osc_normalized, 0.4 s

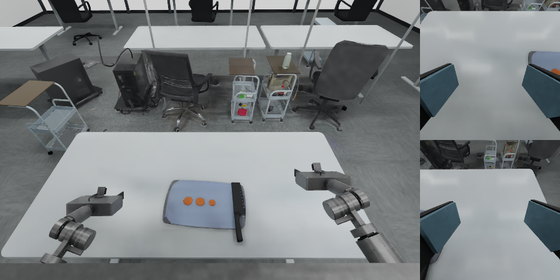R 530 -394 266, 74 0 -67, 1 -100 1, 82. L 464 408 200, 71 2 -71, 1 -100 -1, 82. Base. Camera 71 0 949, 69 0 -73, 0 -100 0

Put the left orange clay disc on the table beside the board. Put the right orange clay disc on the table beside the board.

[0.000, 0.000, 0.000, 0.000, 0.000, 0.000, -1.00, 0.000, 0.000, 0.000, 0.000, 0.000, 0.000, -1.00, 0.128, 0.019, 0.001]
